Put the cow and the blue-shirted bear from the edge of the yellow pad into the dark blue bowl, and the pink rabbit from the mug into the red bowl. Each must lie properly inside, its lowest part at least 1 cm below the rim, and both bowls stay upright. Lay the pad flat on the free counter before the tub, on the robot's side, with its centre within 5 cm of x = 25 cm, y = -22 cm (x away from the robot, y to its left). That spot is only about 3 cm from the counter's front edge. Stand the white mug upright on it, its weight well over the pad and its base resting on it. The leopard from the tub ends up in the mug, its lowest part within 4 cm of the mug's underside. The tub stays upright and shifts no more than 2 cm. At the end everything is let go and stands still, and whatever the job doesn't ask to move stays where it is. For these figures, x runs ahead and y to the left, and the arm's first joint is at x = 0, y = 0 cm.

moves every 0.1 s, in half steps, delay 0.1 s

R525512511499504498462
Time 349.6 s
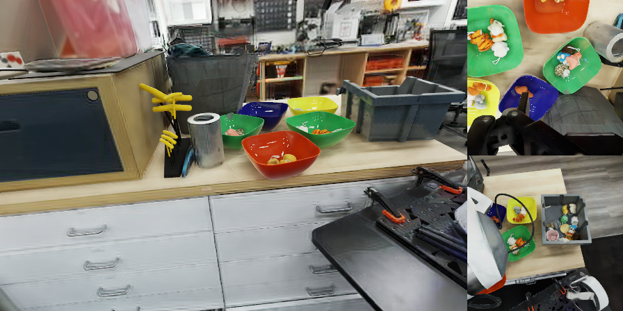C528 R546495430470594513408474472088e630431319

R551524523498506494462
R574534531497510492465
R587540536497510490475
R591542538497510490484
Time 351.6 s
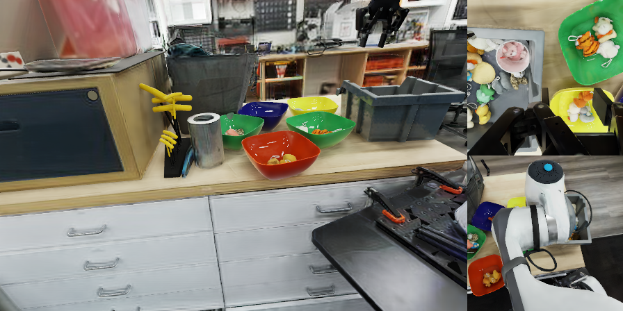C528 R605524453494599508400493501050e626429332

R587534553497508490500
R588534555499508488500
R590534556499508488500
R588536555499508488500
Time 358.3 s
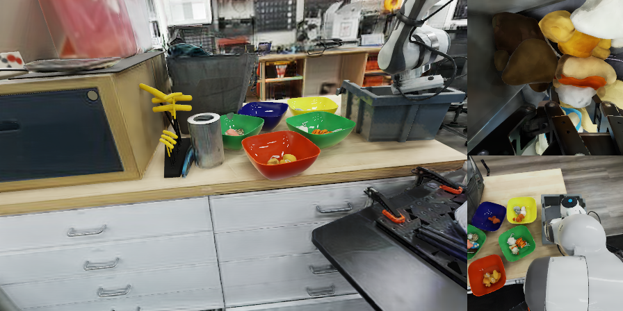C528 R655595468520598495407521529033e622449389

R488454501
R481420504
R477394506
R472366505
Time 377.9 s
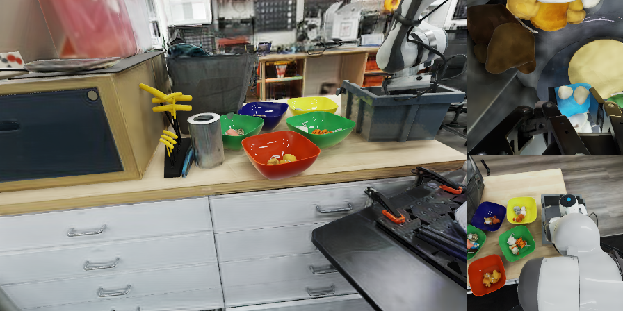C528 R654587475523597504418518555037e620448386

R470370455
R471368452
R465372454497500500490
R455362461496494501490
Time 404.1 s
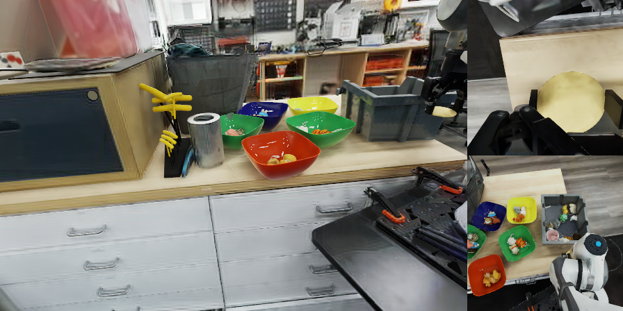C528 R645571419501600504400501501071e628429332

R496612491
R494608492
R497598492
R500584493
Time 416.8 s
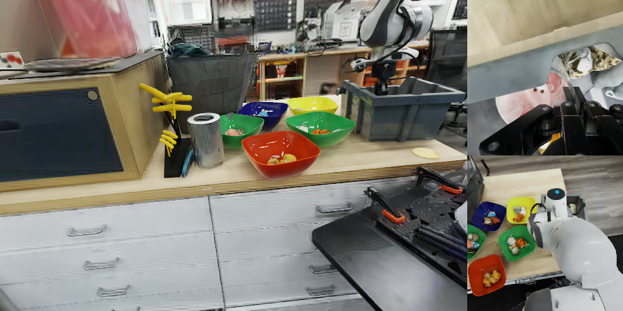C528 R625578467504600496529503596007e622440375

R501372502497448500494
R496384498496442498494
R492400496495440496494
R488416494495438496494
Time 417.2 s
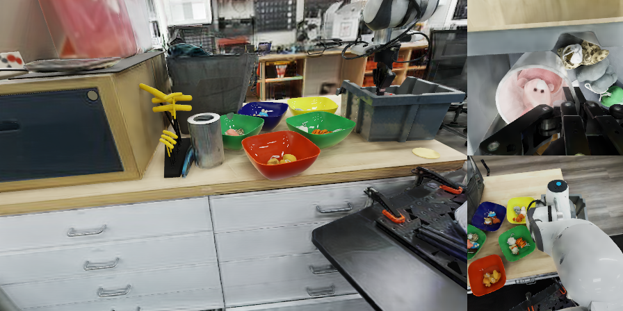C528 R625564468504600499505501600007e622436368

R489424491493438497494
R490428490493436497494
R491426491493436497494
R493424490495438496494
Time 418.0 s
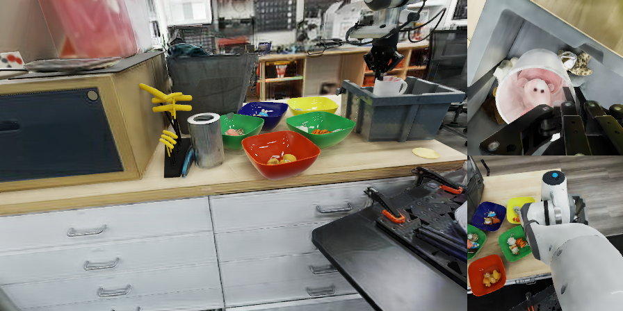C528 R622552469505600502449501586007e622433360

R496428474495438496494
R497432468495436496494
R495436462495436496494
R497442455495438496494
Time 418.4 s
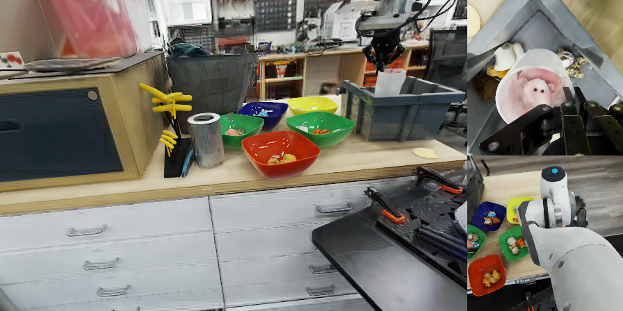C528 R621546468506600504426502567007e622432356

R497444451494438499494
R499448447494438499494
R501448443494438499494
R503452439496438501494
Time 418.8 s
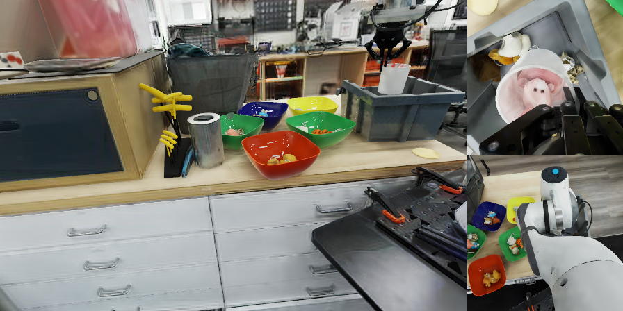C528 R621542464506600505410504543007e622430350

R503454436496438501494
R505456432496438501494
R506458429498438501494
R509462427498438501494
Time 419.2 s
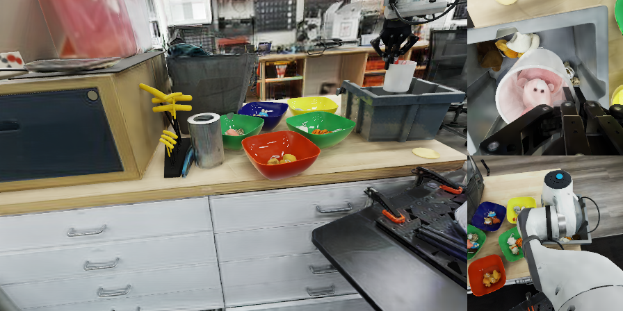C528 R623540457506600506401505515007e623429342

R510464424498438501494
R512468425498438501494
R512470425500438503494
R514470426500438503494
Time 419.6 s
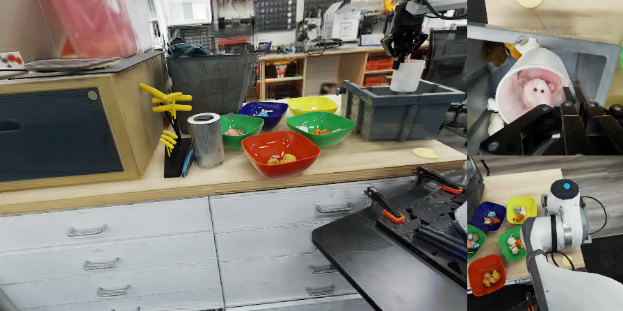C528 R625539449504600506401505485007e624429334

R514470426500438503494
R515470428500438503494
R516470427500438503494
R511470443498454501494
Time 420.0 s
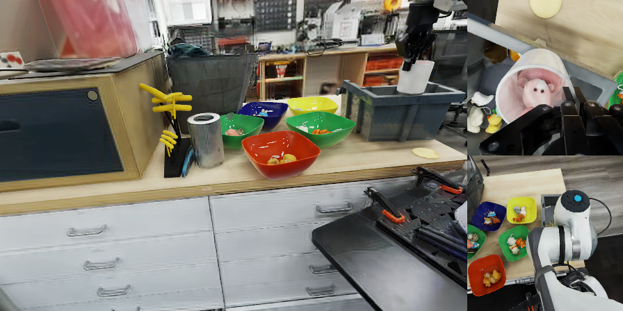C528 R628539440501600507409504458007e626429325

R511470447500458500494
R513470453500460500494
R515472455499460498494
R513472463499468498494
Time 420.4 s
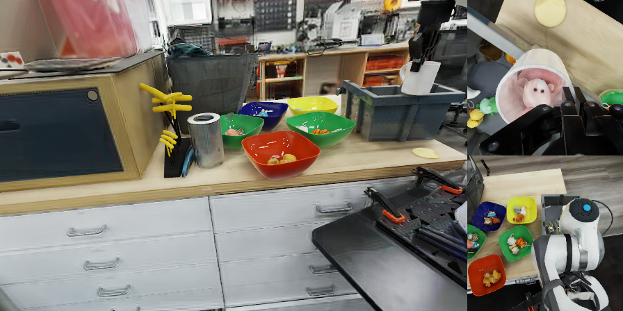C528 R630539435499600507418503442007e628431319

R513472466500472497494
R511472470500474497494
R513472471500474497494
R513472471499474498494
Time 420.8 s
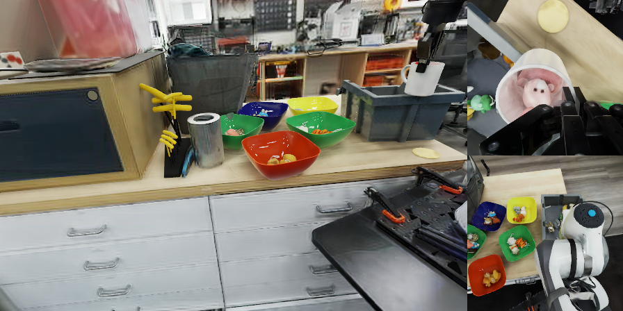C528 R631539432499600507425503434007e629431315

R513470471500474500494
R513470473500476500494
R509470479502482499494
R507472483500488497494
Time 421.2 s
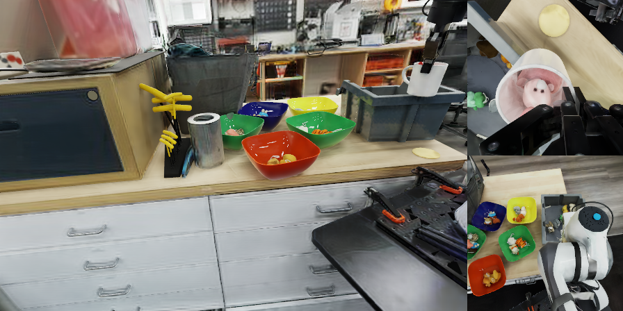C528 R632539429498600507431503428007e630432312

R505472487500490497494
R505472489499492498494
R506472491499492498494
R506472491499494498494
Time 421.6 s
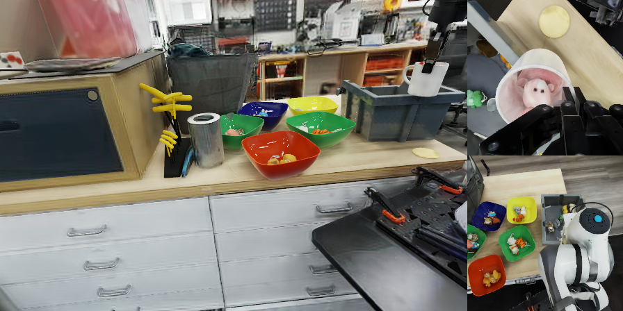C528 R632539428498600507432503426007e631433311

R505474494
R503478498
R503486500
R502494503
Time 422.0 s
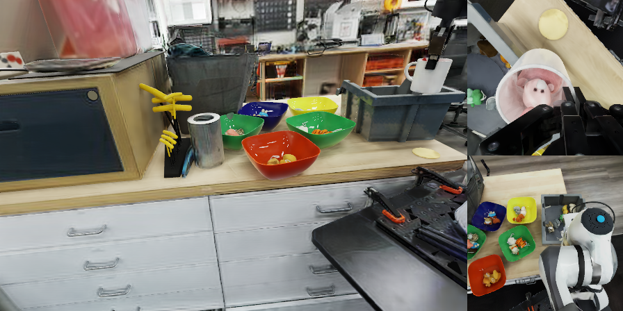C528 R633535427498600507434504425007e631434308

R501500504
R501504504
R501504504
R501504504
R501504504
R501504504
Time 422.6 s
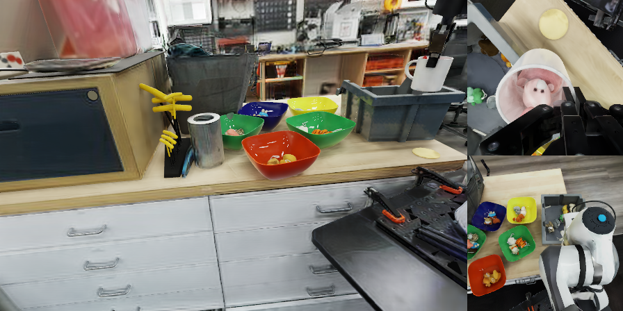C528 R633535427498600507434504425007e632434308

R500502503
hold
hold
hold
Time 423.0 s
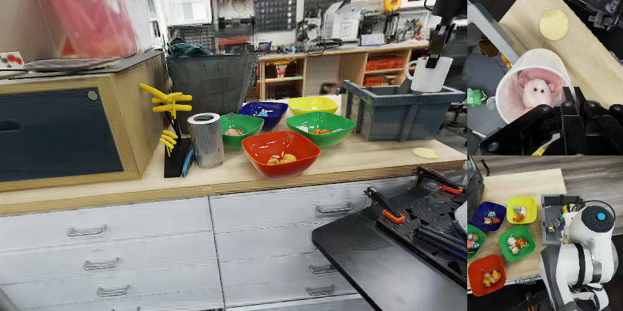C528 R633535428498600506434503425007e632433309

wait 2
R511500475500484500494
R524500451500468500494
R534506434501454502494
R536512423504446502494
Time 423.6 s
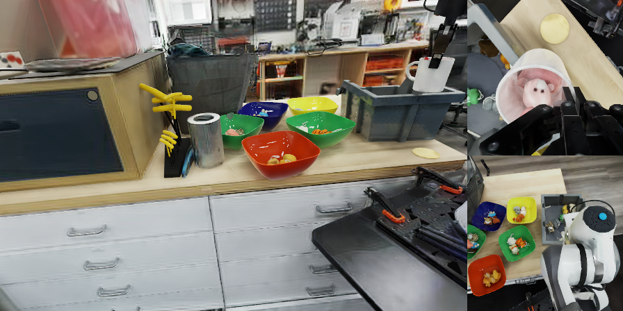C528 R636535425499600504443503418007e633435307

R530522425505442504494
R523532429505442504494
R517544441504440502494
R512554452504440502494
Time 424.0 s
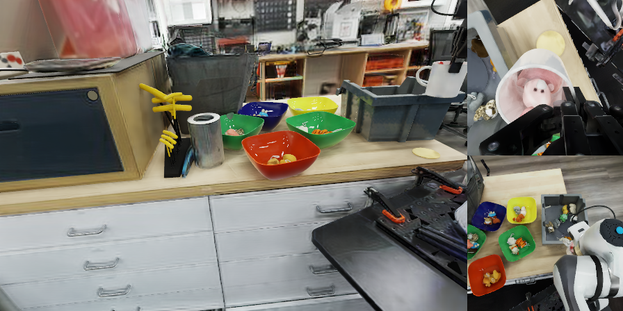C528 R643539416497600504468502405007e636438300

R507566465504440502494
R505574479505440504494
R503582493508440504494
R503586500508440504494
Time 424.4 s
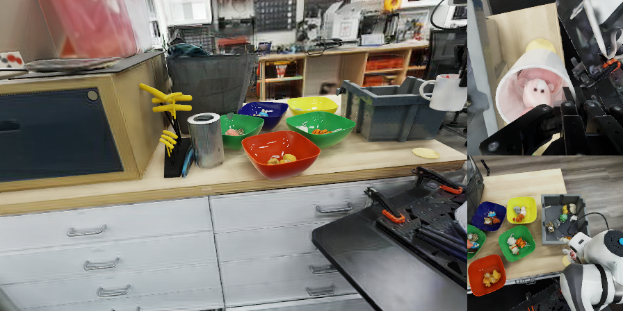C528 R646548411496600501497501400007e639439299

R504590505505440504494
R505592506504440502494
R506596508504444502494
R507598510504446502494
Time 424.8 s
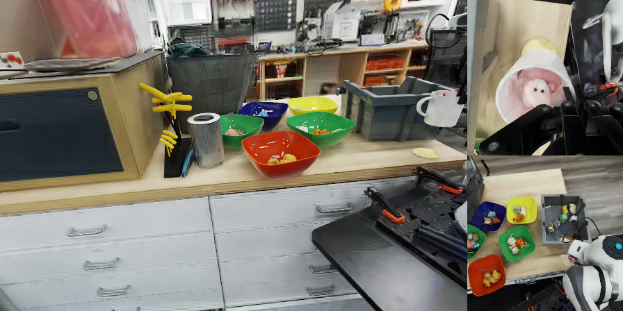C528 R648560411494600501526502403007e643437307

R503604508503458500494
R500608507504468499494
R498600504504478499494e494478625
R497578500502486499494
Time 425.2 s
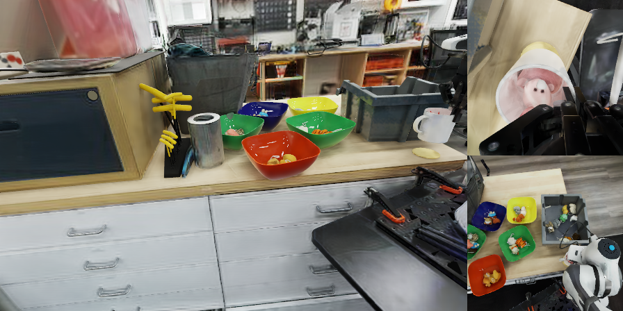C528 R649574412493600500543503410007e644433321

R497556500503492500494
R494536502
R491524504505498504494
R491516504505500504494
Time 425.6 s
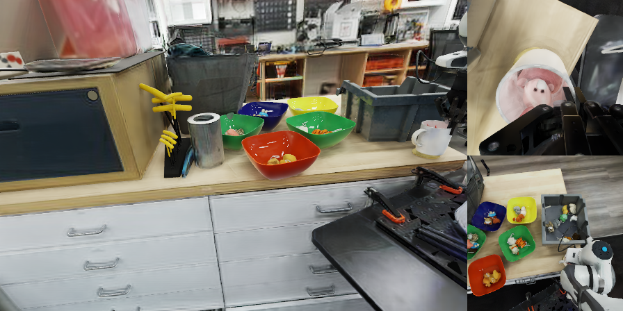C528 R650581412495600498547501411007e643432332

R490510503505500504494
R491508504505500504494
R489504505506500505494
R489504505506502505494
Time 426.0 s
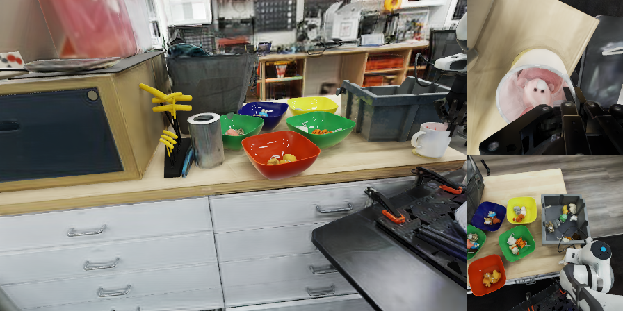C528 R650582412495600498547500412007e642431334

R489502505506502505494
R491502504506502505516
R490504503505500504516
R490504497504500502515
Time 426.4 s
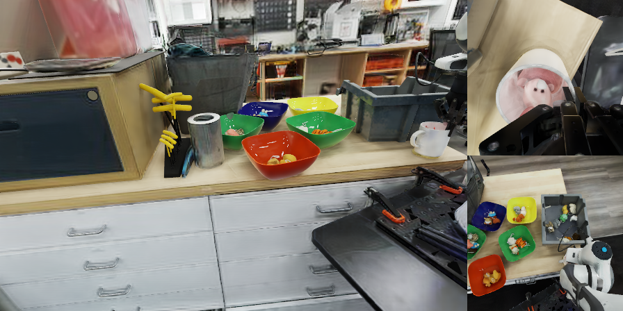C528 R650581413494600500546503411016e642431334

R490506493501500502506
R490506490
R494504492
R498502494
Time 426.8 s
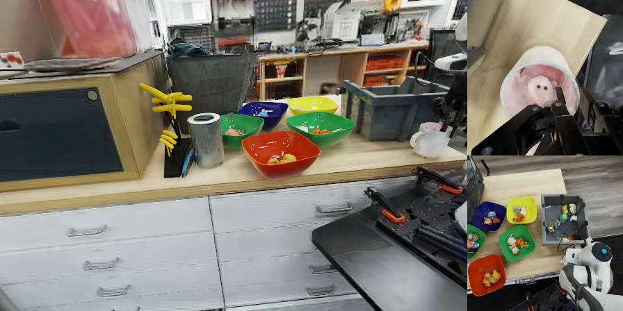C528 R648582413494600501547504412022e642431334

hold
hold
hold
hold
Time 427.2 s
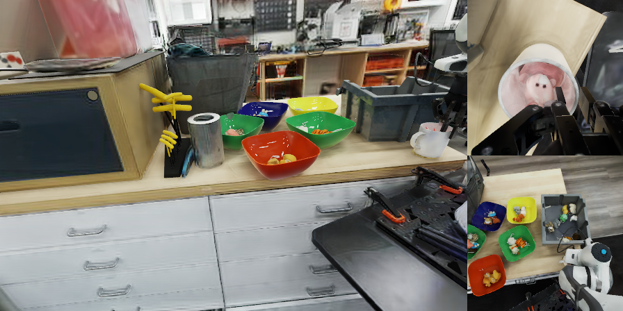C528 R648582412493600501547504412022e642432334

R503470500
R504442499
R495424504499506488512
R484412509500512476512
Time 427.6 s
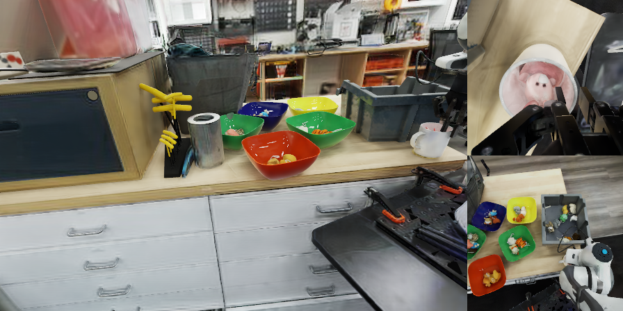C528 R648579412494600501547504412025e642432330

R474424516499518461509
R469442515498520452500
R465462510496522446500e460490506
R469472508496524444500
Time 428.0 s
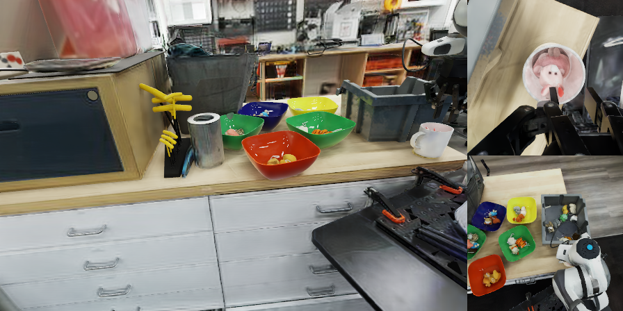C528 R641569416515599502538496408034e638431323

R471476511497526441500
R474476519498526440500
R473482524499524437500
R472488530502522434500
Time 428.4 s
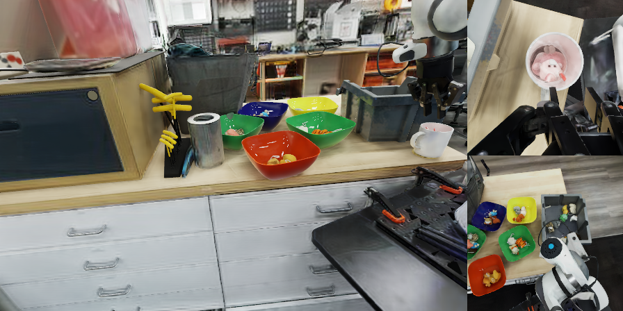C528 R636566416536593499526489404034e633430328

R471506528509516434500
R469520525515512435500
R473538517518504440500
R477546512521500448500
